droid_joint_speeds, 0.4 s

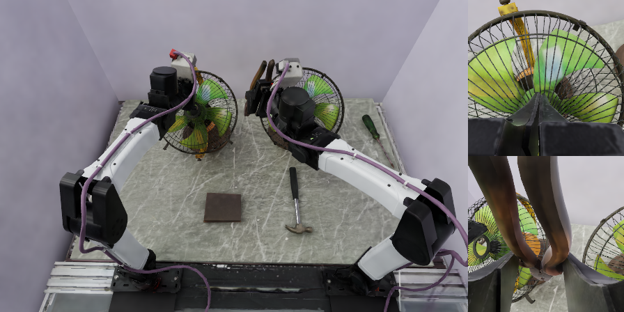R joints 41 90 77 12 20 14, 413 -11 350, 93 36 -2, 35 -91 -24, 45. L joints -14 92 81 -10 -1 0, 482 181 282, 91 -23 -34, -25 -97 1, 0. Camera -162 24 872, 57 4 -82, 2 -100 -3

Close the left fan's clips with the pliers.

[0.41, 0.01, -0.44, 0.55, 0.79, 0.15, 1.00, 0.00, 0.00, 0.00, 0.00, 0.00, 0.00, 1.00]
